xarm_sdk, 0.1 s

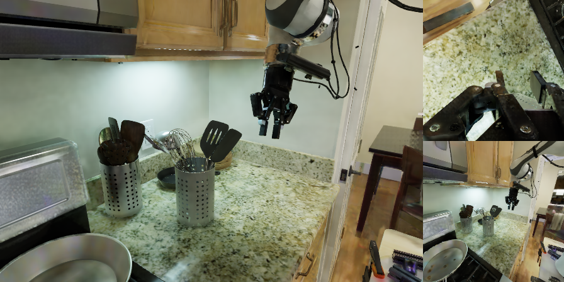R 413 -35 302, -12 40 -91, 46 83 30, 37. Camera 119 559 493, 60 -74 -32, -77 -63 1
arm.set_servo_cartesian([412.8, -35.3, 301.8, 161.5, -16.4, 156.2])
arm.set_gripper_position(354)

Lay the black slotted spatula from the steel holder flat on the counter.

arm.set_servo_cartesian([450.0, -58.9, 310.1, 158.0, -23.2, 145.7])
arm.set_gripper_position(353)
